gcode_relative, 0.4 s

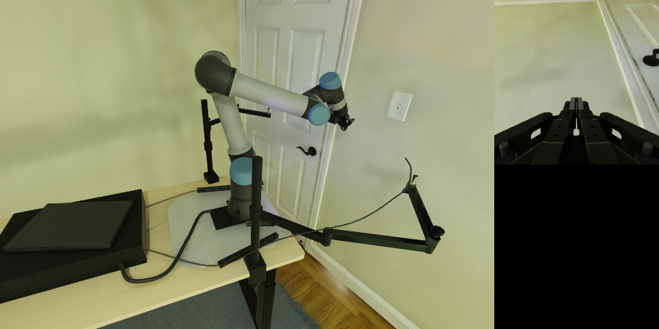R 89 -506 307, 20 -55 -81, 94 33 1, 1. Camera -810 220 752, 82 -24 -52, -28 -96 0

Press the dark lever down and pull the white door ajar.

G91 G1 X94.3 Y-36.9 Z-58.0 A-1.2 B-2.0 C0.1 S0.1
